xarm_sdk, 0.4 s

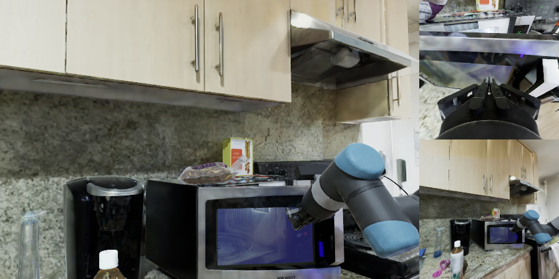R 492 -253 195, 53 -62 -58, -76 -65 0, 1. Camera 332 536 373, 47 -88 6, -88 -47 -1
arm.set_servo_cartesian([492.1, -253.4, 195.0, -179.7, -54.5, -49.7])
arm.set_gripper_position(14)

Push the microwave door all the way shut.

arm.set_servo_cartesian([506.4, -277.2, 196.0, -179.5, -55.0, -47.1])
arm.set_gripper_position(0)
